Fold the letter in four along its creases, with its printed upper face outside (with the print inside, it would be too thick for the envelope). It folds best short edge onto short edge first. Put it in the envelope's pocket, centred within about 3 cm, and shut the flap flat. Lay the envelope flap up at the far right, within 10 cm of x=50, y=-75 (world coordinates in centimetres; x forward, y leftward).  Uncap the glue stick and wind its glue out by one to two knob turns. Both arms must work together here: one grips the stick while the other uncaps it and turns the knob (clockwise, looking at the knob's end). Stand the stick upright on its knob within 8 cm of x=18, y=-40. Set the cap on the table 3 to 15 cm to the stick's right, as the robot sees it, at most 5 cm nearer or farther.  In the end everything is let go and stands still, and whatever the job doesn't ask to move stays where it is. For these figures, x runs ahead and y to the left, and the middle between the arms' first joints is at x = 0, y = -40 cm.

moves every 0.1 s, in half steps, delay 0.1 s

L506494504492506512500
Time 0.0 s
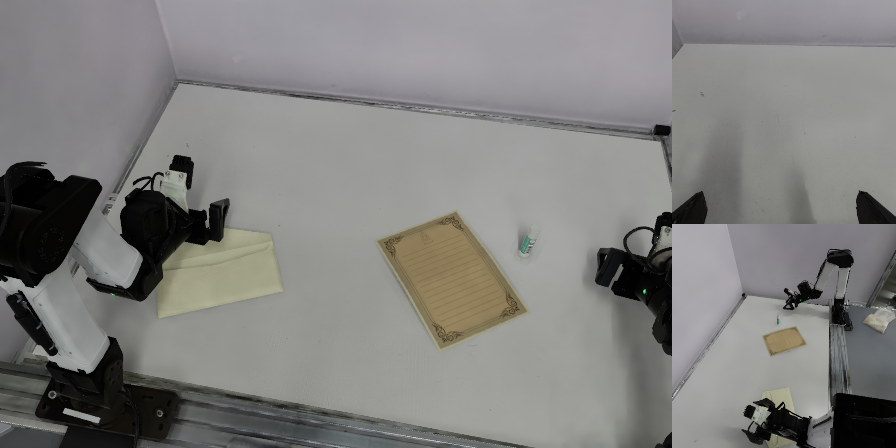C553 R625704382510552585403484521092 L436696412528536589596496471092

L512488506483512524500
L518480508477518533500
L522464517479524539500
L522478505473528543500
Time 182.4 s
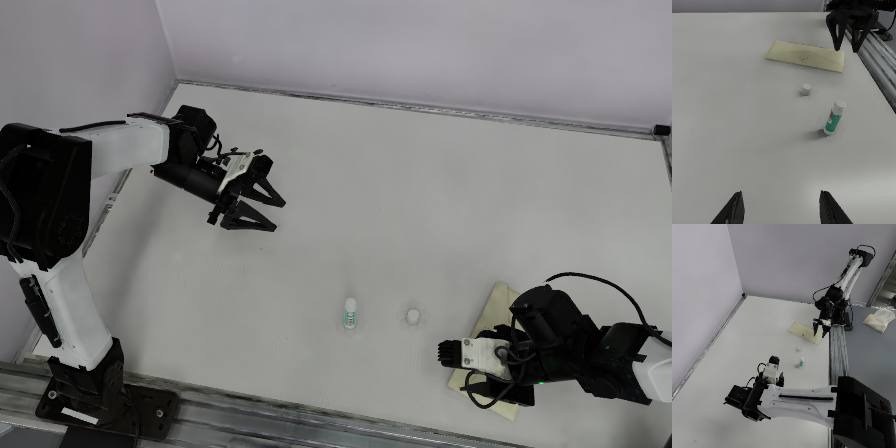C553 R545702328441578520490517402045 L474678385587543476473500404047

R531544471482496486500
R525548475482498488500
R523554477484500488500
R518554484486500490500
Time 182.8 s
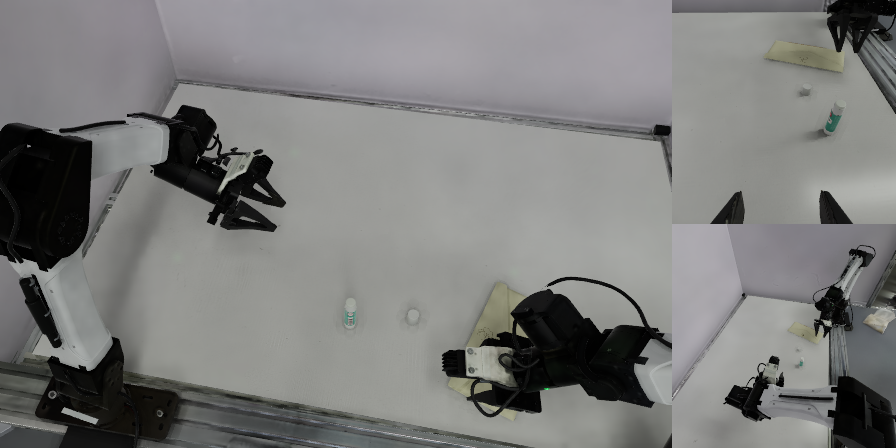C553 R547705325443581516493514401045 L474678385587543476473500404047

R516544488488500492500
R514540492488500492500
R514536494490502494500
R516542492488502494500
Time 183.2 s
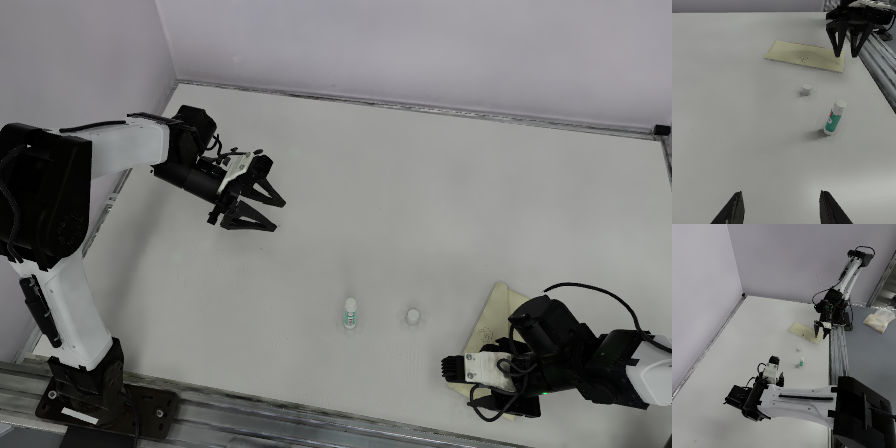C553 R547708325444581515494514401045 L474678385587543476473500404047

R516540490488502492500
R516540490488500492500
R514538490488500494500
R514534490488500494500
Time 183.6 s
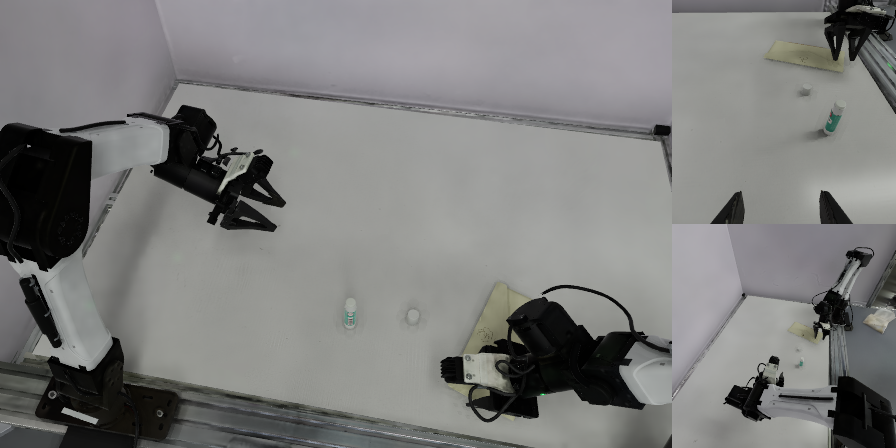C553 R547711325444581515493514401045 L474678385587543476473500404047

R516532488488500492500
R514526488488500492500
R514524486488500492500
R516526486488500492500
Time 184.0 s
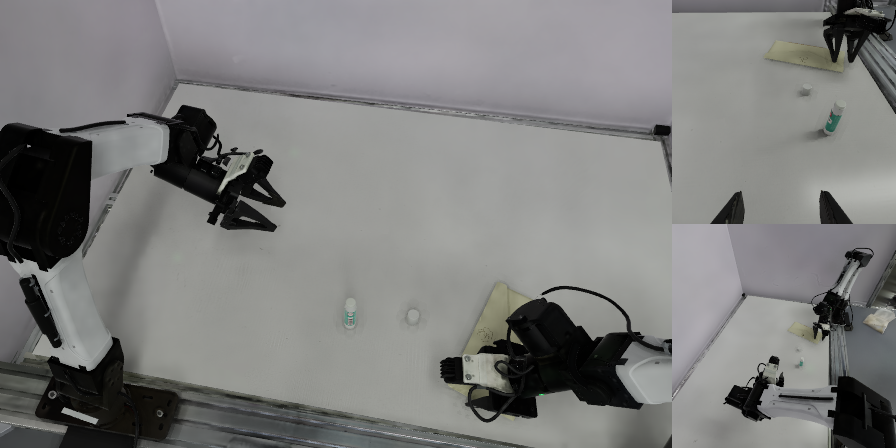C553 R547712326444581515494514401045 L474678385587543476473500404047

R516524486488502492500
R514522486488502494500
R510516488492500496500
R510512488492500496500
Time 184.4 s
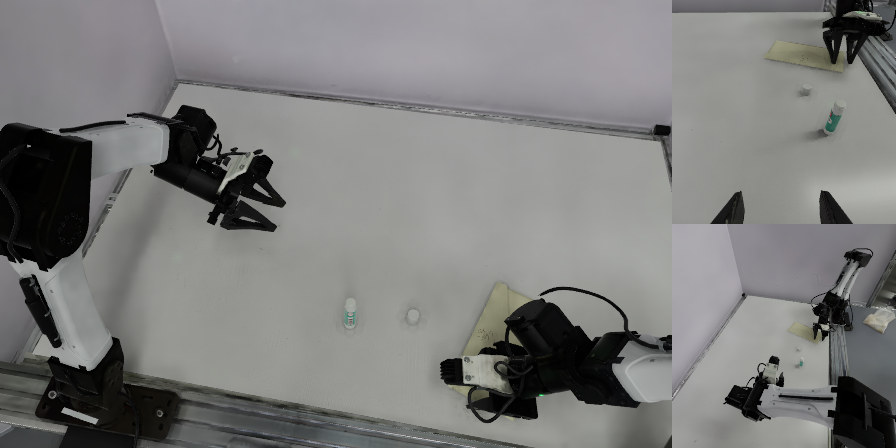C553 R548713325445582514494512401045 L474678385587543476473500404047

R510512490494500494500
R510512488494500494500
R510512490494500494500
R518510498494500494500
R526510505494500494500
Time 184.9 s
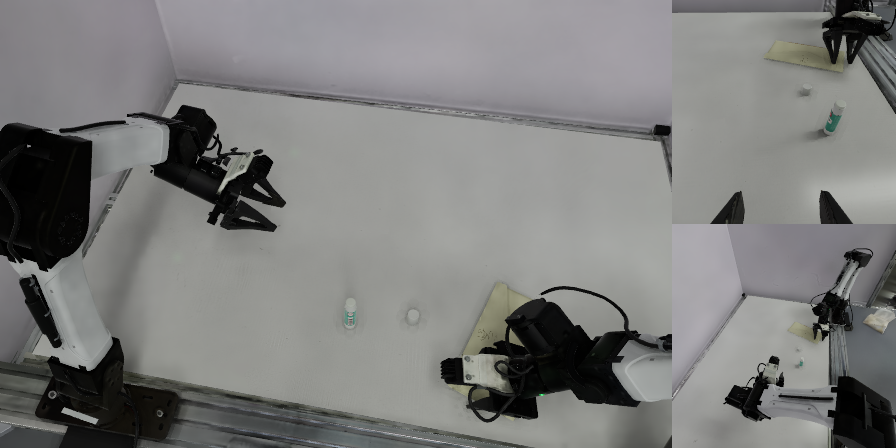C553 R548713325444582513494512401045 L474678385587543476473500404047

R532510515496502494500
R535510523498502492500
R543510535498502490500
R549510545500502488500
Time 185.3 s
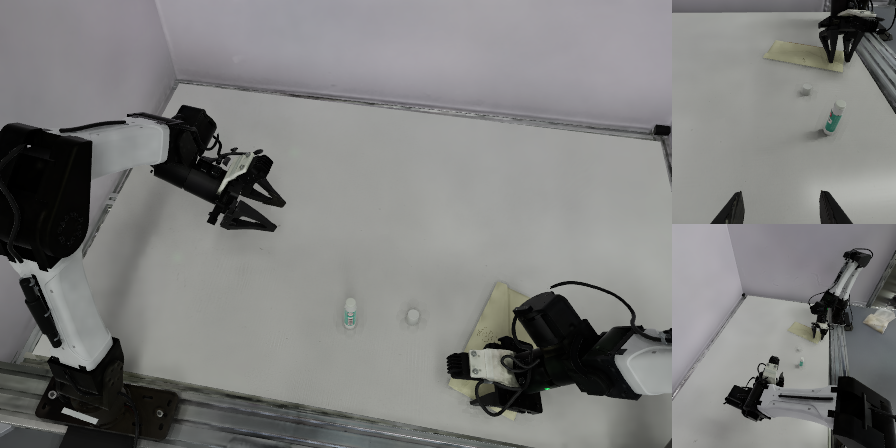C553 R550713327441580511495509401045 L474678385587543476473500404047

R558510564500504486500
R568512572502502484500
R558512558502502484500
R560512560504500484500
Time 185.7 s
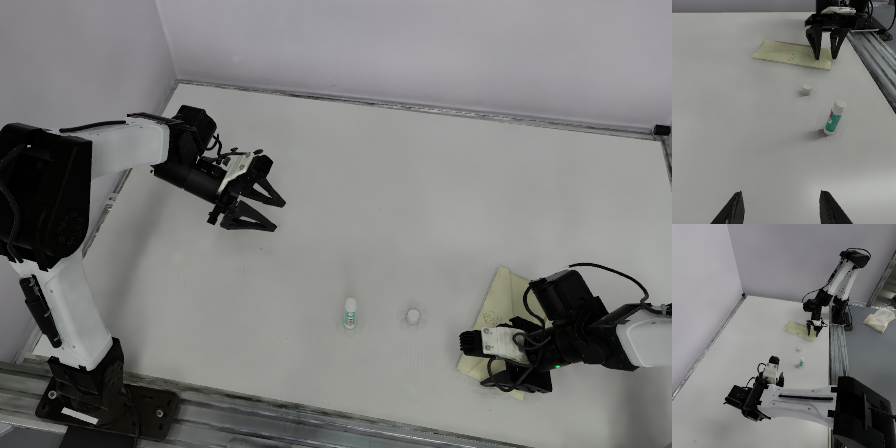C553 R556713336440580510492507401045 L474678385587543476473500404047

R562512560504498484500
R574512576504500482500
R562512562504500482500
R562512560504498482500
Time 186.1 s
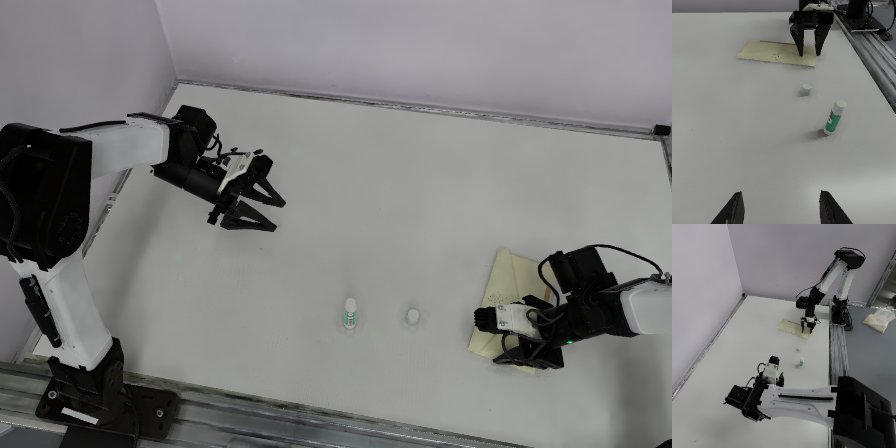C553 R562713345440579510492507401045 L474678385587543476473500404047

R562512562504498482500
R574510578504500482500
R562510564504500482500
R564512564504500482500
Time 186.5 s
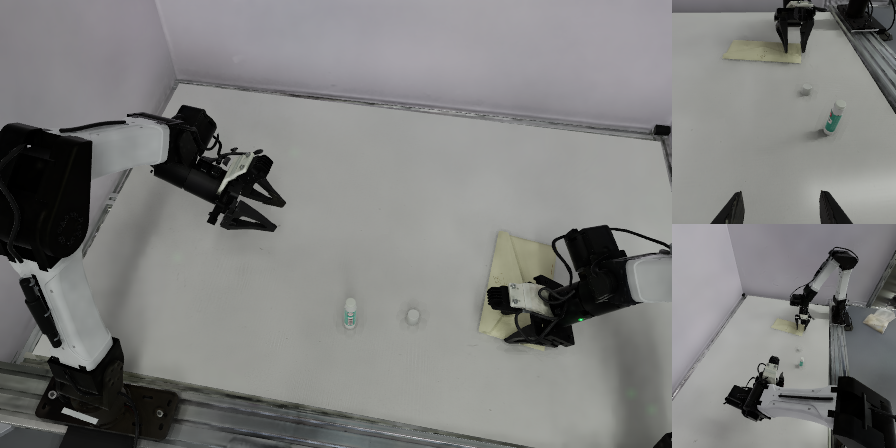C553 R570713355440579511492507401045 L474678385587543476473500404047

R566512564502498482500
R574510580502500482500
R564510566502500482500
R564510560502500482500
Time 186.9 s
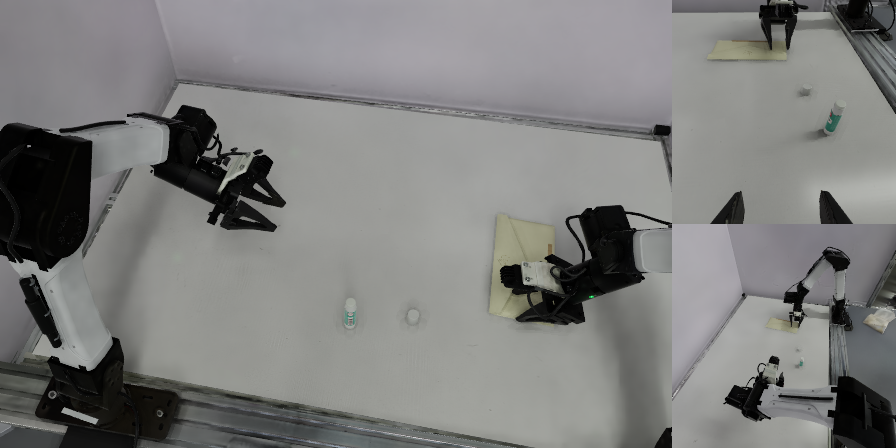C553 R575713364440579511493508401045 L474678385587543476473500404047

R564510560502498482500
R576510576502500482500
R564510564502500482500
R564510560502500482500
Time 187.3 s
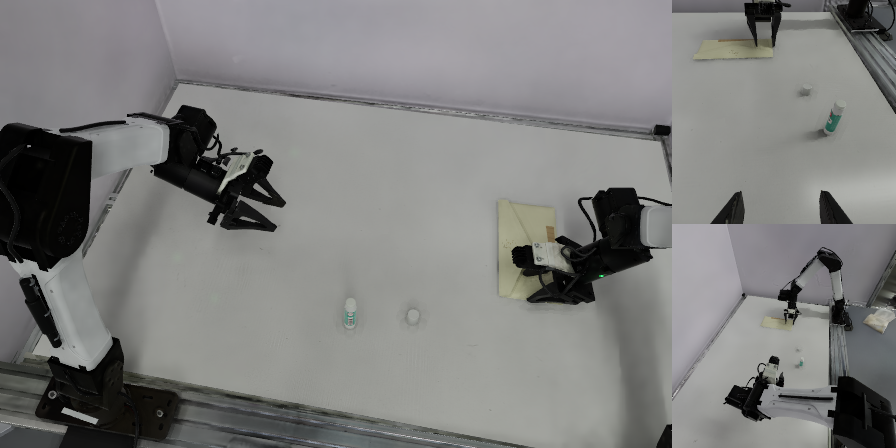C553 R582713373441580511493508401045 L474678385587543476473500404047

R564510560500498482500
R559510556500500484500
R566510564500500484500
R566510562498500484500
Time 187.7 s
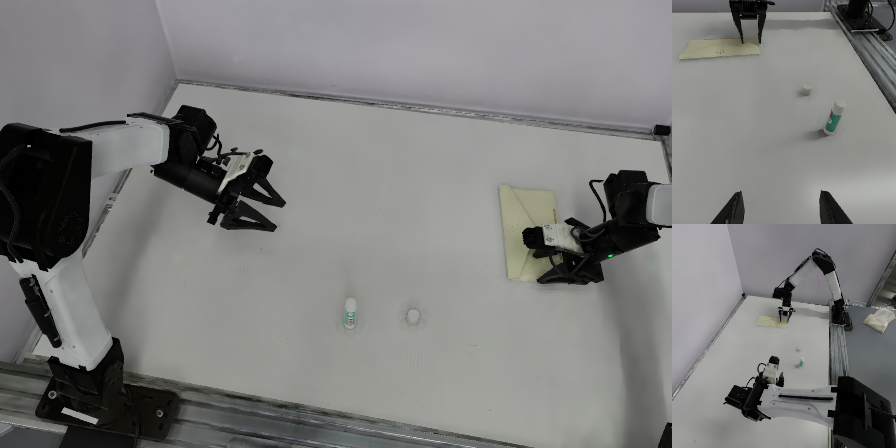C553 R589713382441580511493509401045 L474678385587543476473500404047

R559510554498500486500
R549510537500500486500
R538510515498500486500
R530510511498500486500
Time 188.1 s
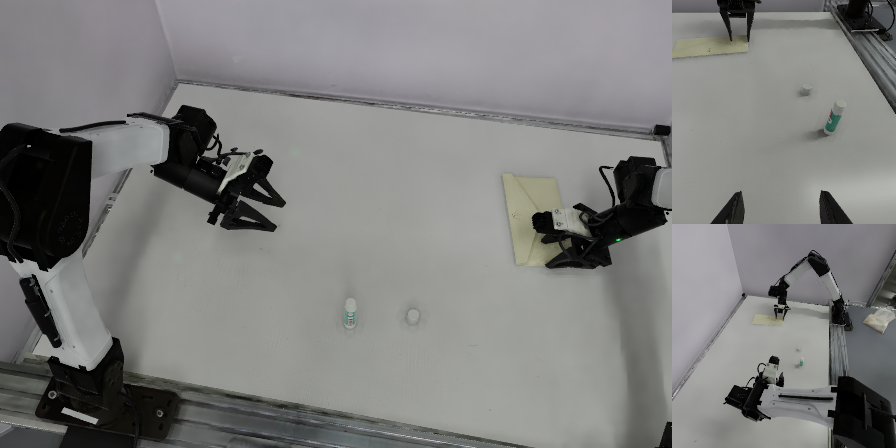C553 R593713389441580512493510401046 L474678385587543476473500404047

R528508513498502486500
R522474501498502486500
R516440490498502486500
R514428490500502486500
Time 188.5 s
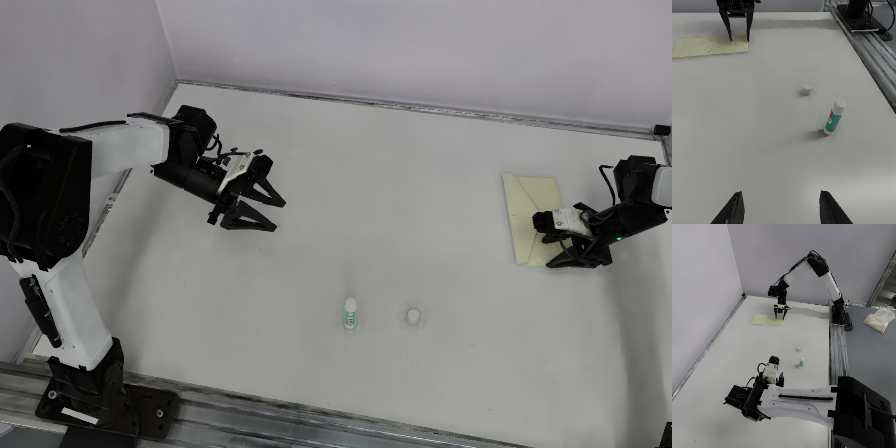C553 R594713389442580511494509401046 L474678385587543476473500404047

R510420488502502486500
R508420498506502490500
R506430504506502492500
R504446506504502494500
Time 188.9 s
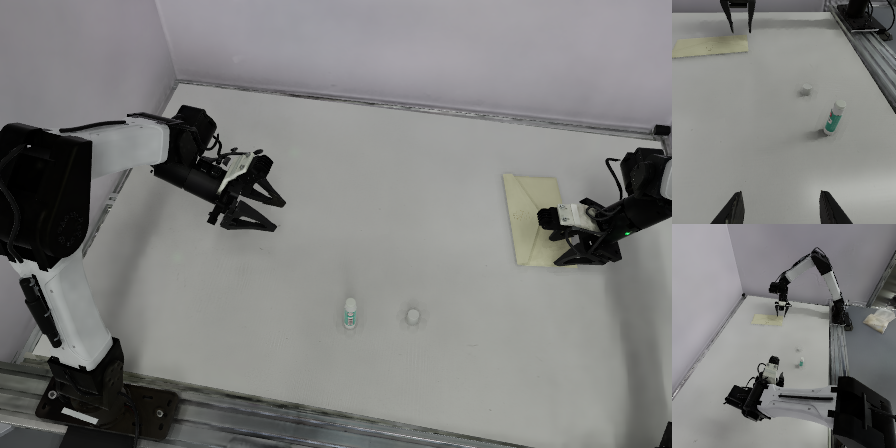C553 R595707386445583510494508400046 L474678385587543476473500404047

R504456510504502494500
R506458512506502494500
R506460514508502494500
R506460514508502494500
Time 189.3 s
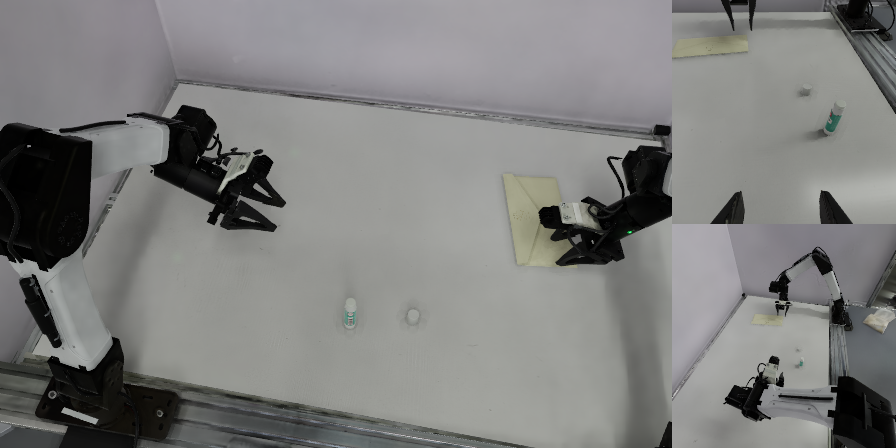C553 R595706385445583508494506400046 L474678385587543476473500404047

R506460516508502494500
R504462516508502494500
R502472512506502496500
R500488502
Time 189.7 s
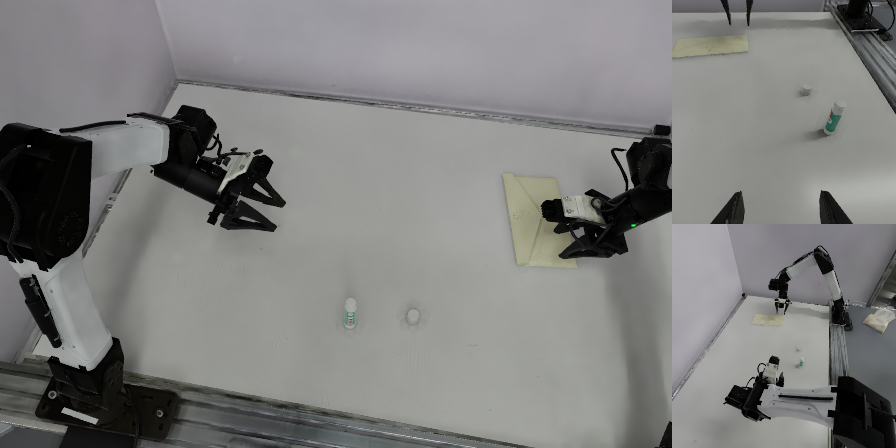C553 R596701388447584512494510401046 L474678385587543476473500404047

R498504498
R498508496
R498508498
R498508498
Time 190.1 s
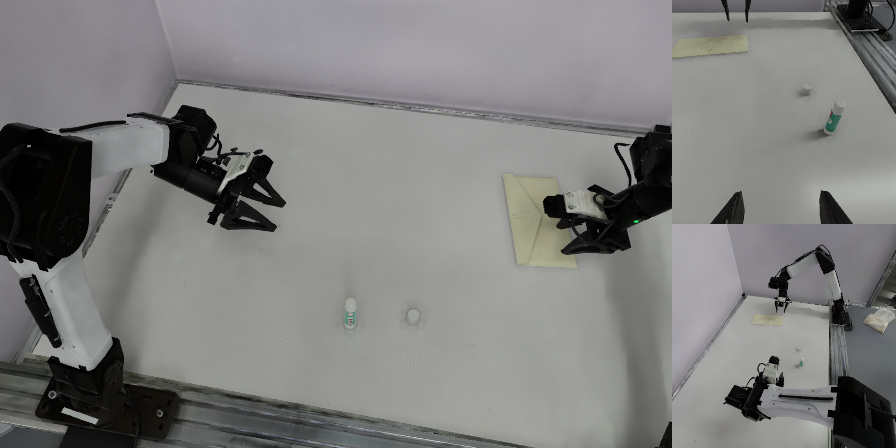C553 R596700388447584512493510401046 L474678385587543476473500404047

R498508498
R498508498
R500508498
R500508498
R500508498
R498508498
R498508498
R498506498
R500508496
R500506496
R500506496
R498504498
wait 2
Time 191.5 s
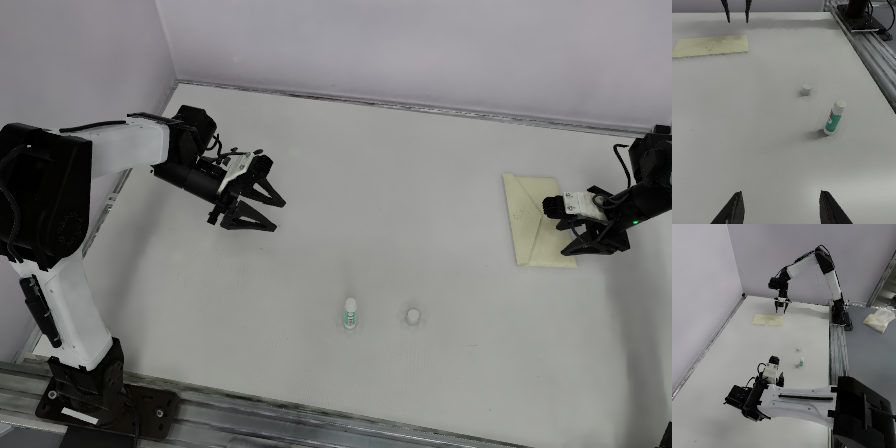C553 R596701388447584512493509401046 L474678385587543476473500404047

hold
hold
hold
hold
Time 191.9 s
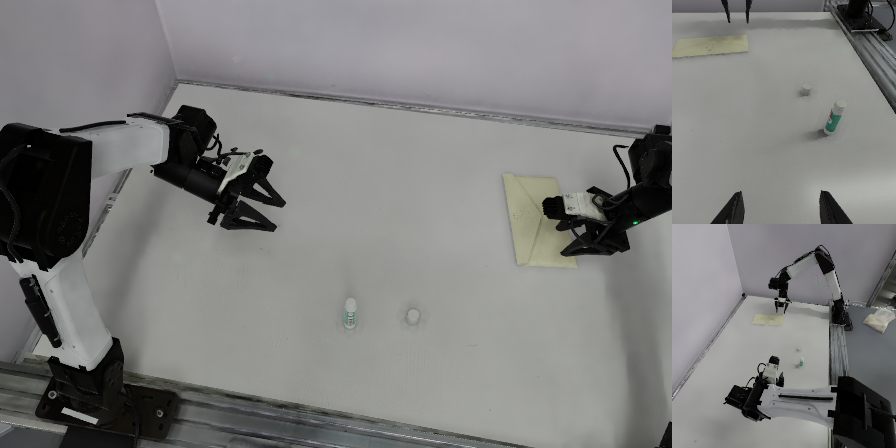C553 R596701387447584512493509401046 L474678385587543476473500404047

hold
hold
hold
hold
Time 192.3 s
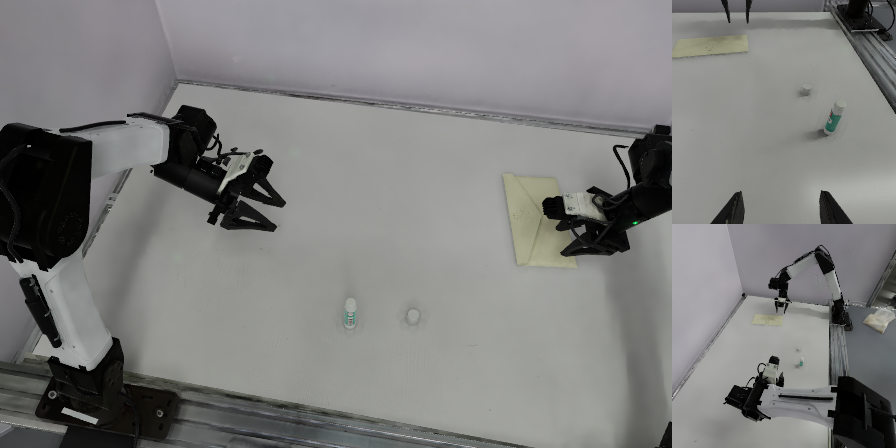C553 R596701387447584512493509401046 L474678385587543476473500404047

hold
hold
hold
hold
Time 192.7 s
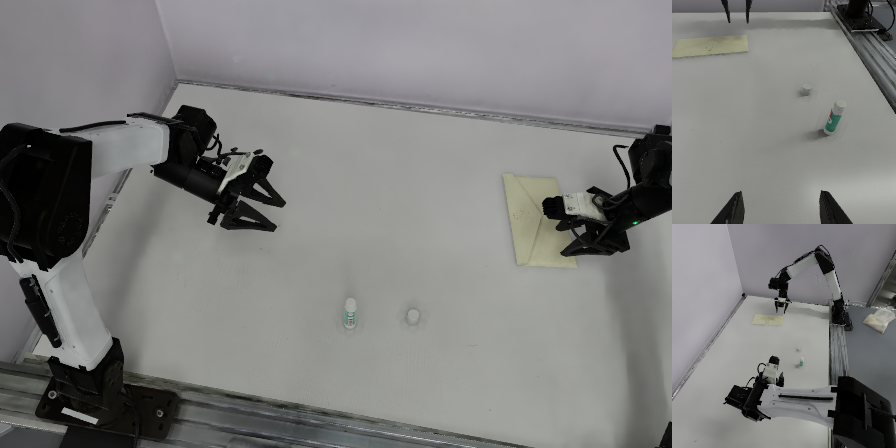C553 R596701387447584512493509401046 L474678385587543476473500404047

done
